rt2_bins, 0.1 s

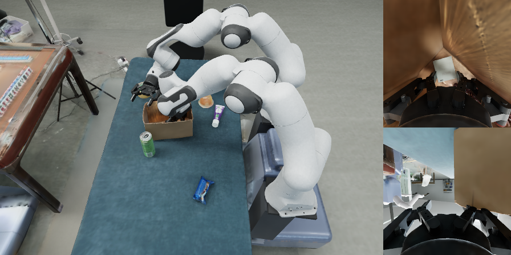R 702 -91 171, 25 96 -13, -97 25 1, 85. L 510 -71 34, -15 11 -98, 55 83 0, 52. Camera 344 744 1101, 7 -60 -79, -99 -12 0

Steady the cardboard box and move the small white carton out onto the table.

0 128 128 128 128 128 128 0 130 128 137 127 127 127 218
